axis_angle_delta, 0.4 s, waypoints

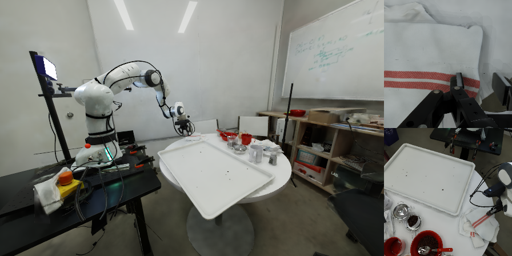R 653 276 38, 11 -12 -99, -76 63 -16, 42. Camera 55 -798 465, 51 81 -27, 84 -54 -5

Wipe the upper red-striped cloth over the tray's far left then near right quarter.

position: 0.6 -0.2 -0.2; rotation: 0.35 -0.61 0.71 1.6; gripper: 0.2
